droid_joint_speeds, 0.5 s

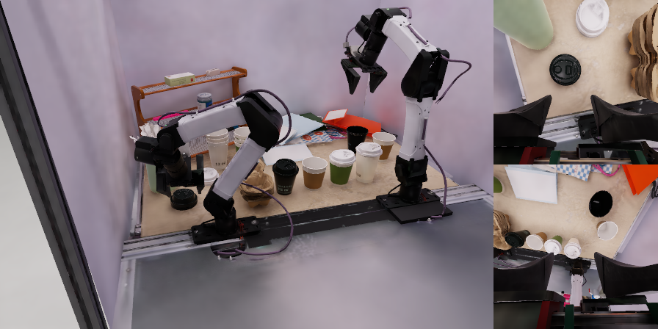R joints 6 96 123 -96 -5 -1, 295 -258 308, 32 12 -94, 15 -99 -7, 85. L joints 66 57 36 -61 39 71, 135 410 88, 61 -16 -77, -17 -98 7, 85. Camera -779 419 675, 85 -20 -49, -23 -97 -1

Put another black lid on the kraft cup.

[0.00, 0.00, 0.00, 0.00, 0.00, 0.00, 0.01, 0.03, 0.05, 0.01, 0.03, 0.01, 0.01, 0.00]
